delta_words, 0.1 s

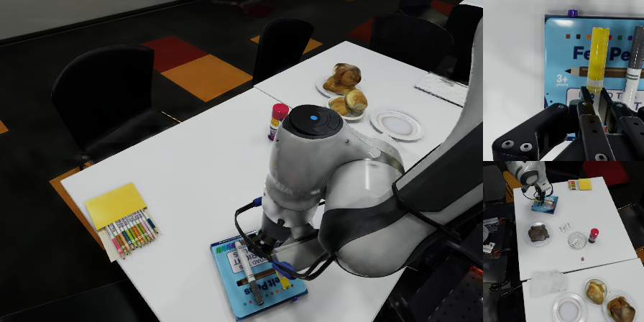R 103 551 280, 0 100 -1, -94 0 -35, 14. Camera 618, 5 71 70, 100 -7 0

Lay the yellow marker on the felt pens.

R left 2 down 17 near 2 tipaway 0 close 14
